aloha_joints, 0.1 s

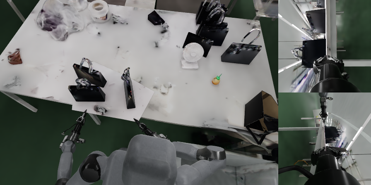R joints -19 47 -76 101 -40 -20 36, 375 99 1, 54 84 0, 0 0 100, 2. L joints 104 -58 -53 -89 60 -26 -33, 372 484 1, 99 -11 0, 0 0 -100, 2. Camera -3 -5 1269, 43 8 -90, 19 -98 0
[1.811, -1.020, -0.925, -1.559, 1.039, -0.446, -0.581, 0.02, -0.324, 0.818, -1.324, 1.763, -0.691, -0.355, 0.635, 0.02]

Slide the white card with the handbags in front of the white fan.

[1.829, -1.037, -0.890, -1.624, 1.067, -0.434, -0.569, 0.00, -0.367, 0.726, -1.297, 1.790, -0.699, -0.351, 0.678, 0.00]
